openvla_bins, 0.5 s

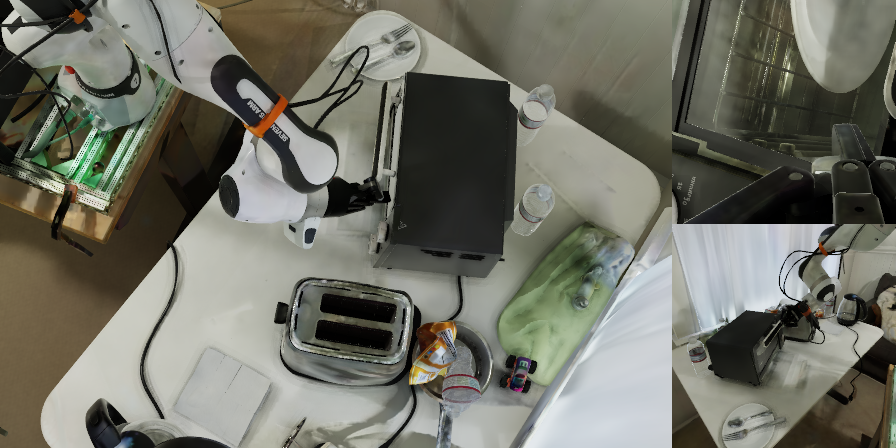R 91 -50 1353, 77 -2 64, 58 -39 -71, 0. Camera 1449, 0 -31 -95

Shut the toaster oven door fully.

128 128 128 128 128 128 0
